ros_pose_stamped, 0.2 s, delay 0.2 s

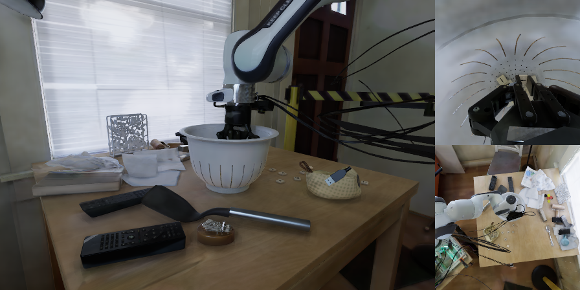R 626 -236 62, 0 2 -100, -92 40 0, 17. Camera 503 455 275, 24 -94 -23, -97 -25 1
pose: {position: {x: 0.6261, y: -0.2360, z: 0.0621}, orientation: {x: -0.548, y: 0.836, z: 0.007, w: 0.006}}
gripper: {position: 0.0170}

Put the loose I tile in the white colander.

pose: {position: {x: 0.6275, y: -0.2400, z: 0.0531}, orientation: {x: -0.549, y: 0.836, z: -0.001, w: 0.000}}
gripper: {position: 0.0000}
